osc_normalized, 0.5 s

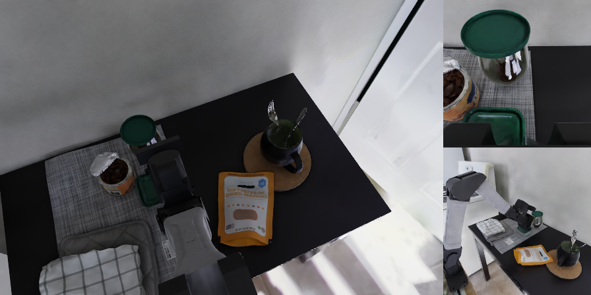R 476 -1 55, 77 2 -64, 3 -100 0, 20. Camera 152 -6 780, 44 -18 -88, -37 -93 0

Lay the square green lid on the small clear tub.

[-0.235, -0.004, 0.391, -0.004, -0.036, -0.031, 0.14]
